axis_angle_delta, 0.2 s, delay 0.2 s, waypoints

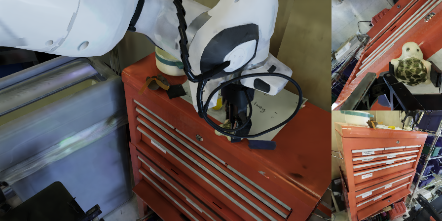R 665 -15 13, 5 -4 -100, 60 80 0, 50. Camera 241 -267 532, 47 54 -70, 75 -66 0

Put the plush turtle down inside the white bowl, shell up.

position: 0.4 1.0 4.7; rotation: -0.54 0.23 0.81 0.4; gripper: 1.0
